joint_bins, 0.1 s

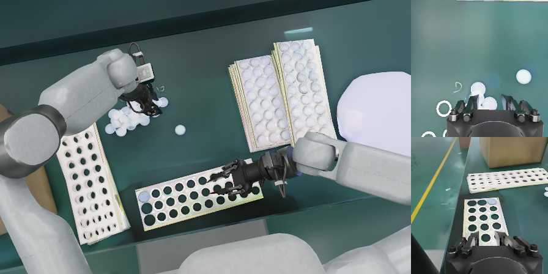R joints 23 12 -87 125 47 -7 -35, 274 -49 95, -3 78 -62, 100 3 -1, 31. L joints 131 79 -61 -74 -81 18 37, 547 56 50, 2 -27 -96, -100 -9 0, 43. Camera 116 -1 1208, 26 -5 -96, -19 -98 0

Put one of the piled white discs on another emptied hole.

128 128 128 128 128 128 128 89 132 125 120 132 137 133 131 126
